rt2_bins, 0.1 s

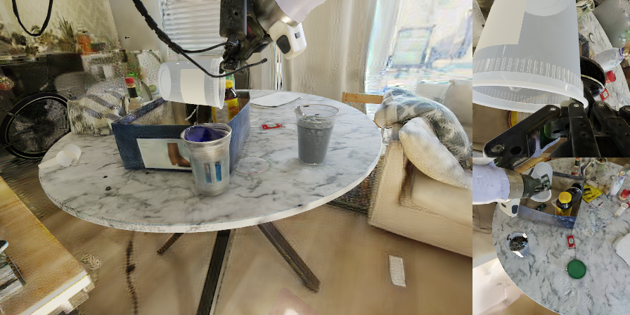R 576 -231 208, 3 83 -55, 62 42 67, 7. Camera 101 -656 286, 68 57 -46, 61 -79 -6

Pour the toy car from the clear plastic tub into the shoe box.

0 134 122 136 118 119 132 255
